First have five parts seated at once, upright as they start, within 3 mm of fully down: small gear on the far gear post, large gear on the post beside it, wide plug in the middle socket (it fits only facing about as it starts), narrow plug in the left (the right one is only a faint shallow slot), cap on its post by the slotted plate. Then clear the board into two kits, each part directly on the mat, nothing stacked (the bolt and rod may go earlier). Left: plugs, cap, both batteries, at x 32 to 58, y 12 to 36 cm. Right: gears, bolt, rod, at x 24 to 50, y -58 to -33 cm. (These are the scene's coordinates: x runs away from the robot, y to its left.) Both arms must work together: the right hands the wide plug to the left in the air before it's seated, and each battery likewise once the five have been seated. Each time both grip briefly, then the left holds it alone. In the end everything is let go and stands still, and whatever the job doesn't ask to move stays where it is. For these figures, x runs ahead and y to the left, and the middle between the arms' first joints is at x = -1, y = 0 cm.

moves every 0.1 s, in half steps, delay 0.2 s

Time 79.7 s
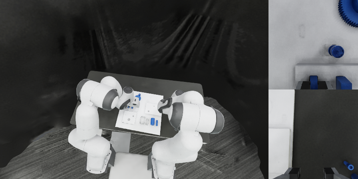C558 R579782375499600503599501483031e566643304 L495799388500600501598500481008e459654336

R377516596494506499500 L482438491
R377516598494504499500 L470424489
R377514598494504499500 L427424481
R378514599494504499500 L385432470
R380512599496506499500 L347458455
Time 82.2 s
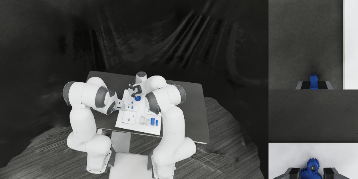C558 R520794420500600500598500481031e545665337 L462800381500600500598500480008e447651334

R503500495
R503502495
R503502495
R501500496
hold
hold
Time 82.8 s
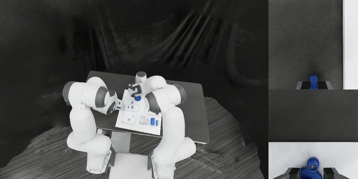C558 R521794420500600500598500481031e545665337 L462800381500600500598500480008e447651334

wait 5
R499512504
R499524508
R499532508
R499542508
R499542506
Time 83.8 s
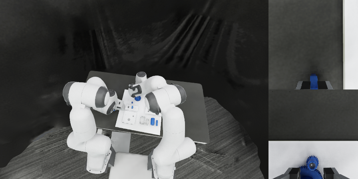C558 R521794419500600500598500481031e545665337 L462800381500600500598500480008e447651334

R499538506
R499530506
R499522508
R498516511
R498514511
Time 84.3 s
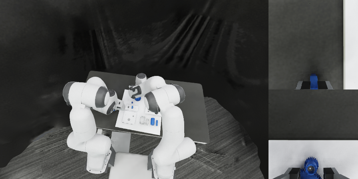C558 R521798418500600500598500481031e545667338 L462800380500600500598500481008e447651334

R498514511
R497514509
R497512509
R497508509
R497502509500500502476
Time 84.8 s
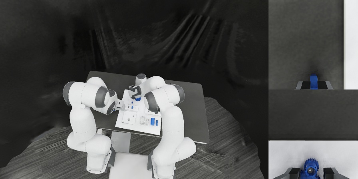C558 R521799419500600500598500481031e545667339 L462800380500600500598500481008e447651334

R499500506500500502476
R500498502500500500491
R500498500500500500492
R500498500500500500492
R500498500500500500492
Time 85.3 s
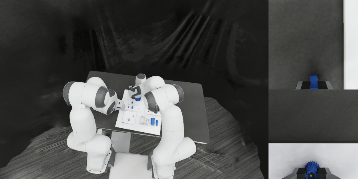C558 R521800420500600501598500481015e544668339 L462800380500600500598500480008e447651334

R502494498
R501492494
R501484494 L500504500
R501476494 L500506500
R501464494 L500506500500500500517
R501452494 L500506500500500500517
R501436494 L500502498502500500516
R503424493 L499500496
R525424481 L500488498
R547430467 L500478500
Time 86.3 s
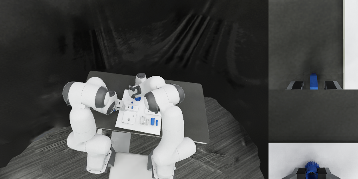C558 R521795420500600501598500481014e546665337 L462800380499600499598500480024e447650332

R586452438 L500462502
R618472413 L502452500
R638484400 L519444507
R643488395 L535442512
R639488393 L572456528
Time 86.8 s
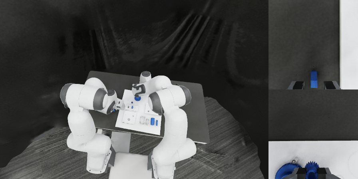C558 R537790414500600501598500480014e552659331 L463793381500600500598500481024e446647327

R635486394 L603470542
R631484395 L630486558
R629484395 L651498568
R628484397 L657508571
R626486398 L658520573
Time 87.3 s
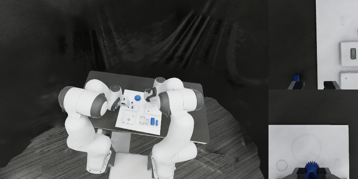C558 R562790401501600500598499481014e561653325 L477785386500600502598501479024e448645322

R624488398 L636538567496496499500
R622488399 L615550560496496501500
R620492401 L575560545496496501500
R620496401 L545564533
R602516412 L525554524
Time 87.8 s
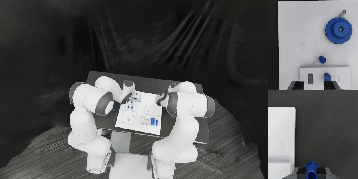C558 R588791386501600500598499482014e570650320 L500785394502600501598499479024e455649329

R585536421 L516542519
R547544445 L516530519
R518552464 L513524518505496503500
R494550481 L513522518505496503500
R484544489 L515522518
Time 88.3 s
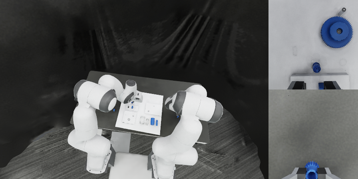C558 R607795375501600501598499481014e577651319 L501790395501600499598499479024e457653334

R486530492 L515522516
R493516493 L514518510
R497508492 L507514507
R497504492 L503506504
R497502492
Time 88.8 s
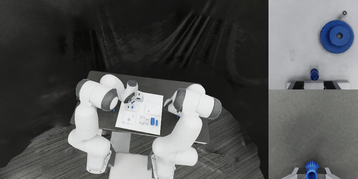C558 R605800374501600500598499482014e579654323 L503793397500600500598500481024e458654336

R497504492 L498492500
R497502492 L498492498
R497502492 L497492496
R497502492 L497492496
R497502492 L497492496
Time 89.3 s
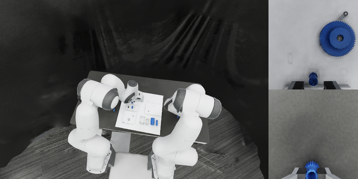C558 R605800374500600501598500481014e579654323 L503793398500600500598500481024e459655337

R497500494 L497492496
L497492496
L497494494
L497496494
L495498493
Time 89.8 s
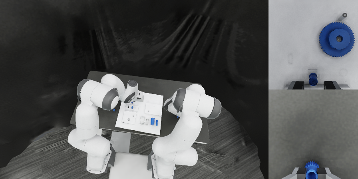C558 R605801373500600500598500481014e579654324 L503792398500600501598500481024e459655337

L494500491
L497500492
L497500494
hold
hold
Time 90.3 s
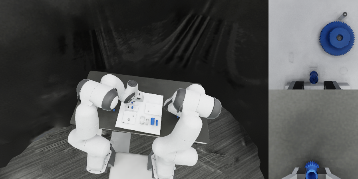C558 R605801373500600501598500481014e579654324 L503792397500600501598500481024e459655337

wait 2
L503512504
L503522508
L503532508
L503542508
L503544506
L503542508
L506534509
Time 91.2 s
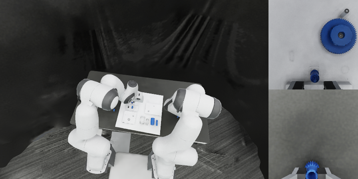C558 R605801373500600501598500481014e579654324 L502794396499600500598501481024e459655337

L506528511
R500500500 L508522511
R500504500 L508520513
R500504500500500500517 L508520513
R500504500500500500517 L508520513
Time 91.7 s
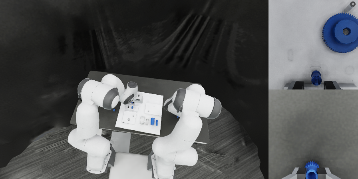C558 R605801374500600501598500481014e579654324 L502796396499600500598501481024e460656339

R500504500500500500515 L508518511
L508514511
L506508509
R500504500 L503502508
R502504500 L501498504
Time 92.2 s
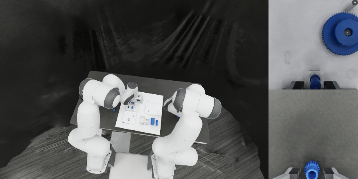C558 R604801374500600501598500481030e579654324 L503799397500600500598500481024e460658340

R502504500 L500496502
R500500498 L500496498
R499498496 L498496498
R499490496 L497498496498500500476
R500484498 L497498496498500500476
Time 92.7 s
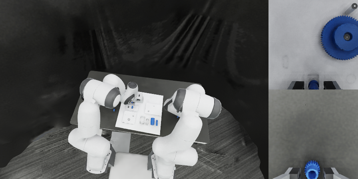C558 R604801373500600501598500481030e578654323 L503799398500600501598500481018e461658341

R500474498 L497494494498500500489
R500464498 L494492491498500500489
R499452496 L494484491498500500489
R499442494 L494478491
R478440502496500501518 L494466491
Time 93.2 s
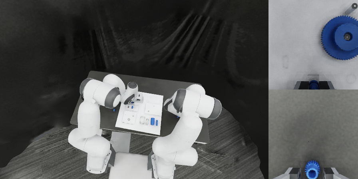C558 R605799374500600502598500481030e578652321 L503799398500600501598500481012e461658341

R455442510496500501518 L494456491
R413456526496500501511 L479448487
R381470538 L465444484
R362482545 L424454473
R353490551 L390466463
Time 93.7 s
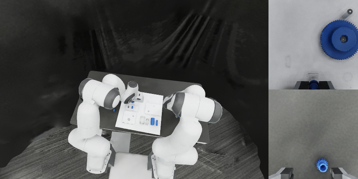C558 R593791379499600502598502481049e572649316 L502794399499600501598501481012e458656338

R355492555 L362476454
R362492560 L351482450
R367494565 L351492450
R368498567495500497500 L355500449
R368504569495500495500 L382520456
